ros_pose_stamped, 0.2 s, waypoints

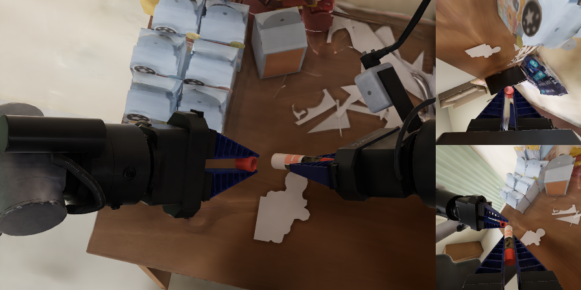R 362 -49 193, 7 77 -63, 58 -55 -60, 18. L 361 12 154, 33 -75 -57, 91 9 42, 18. Camera 147 5 949, 28 6 -96, 20 -98 0
right_pose: {position: {x: 0.3621, y: -0.0487, z: 0.1931}, orientation: {x: -0.865, y: -0.260, z: -0.162, w: 0.397}}
right_gripper: {position: 0.0178}
left_pose: {position: {x: 0.3614, y: 0.0115, z: 0.1545}, orientation: {x: 0.661, y: 0.592, z: -0.140, w: 0.440}}
left_gripper: {position: 0.0177}

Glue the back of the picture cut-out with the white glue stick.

right_pose: {position: {x: 0.3563, y: -0.0455, z: 0.2078}, orientation: {x: -0.854, y: -0.249, z: -0.178, w: 0.420}}
right_gripper: {position: 0.0000}
left_pose: {position: {x: 0.3630, y: 0.0147, z: 0.1685}, orientation: {x: 0.655, y: 0.581, z: -0.150, w: 0.460}}
left_gripper: {position: 0.0000}
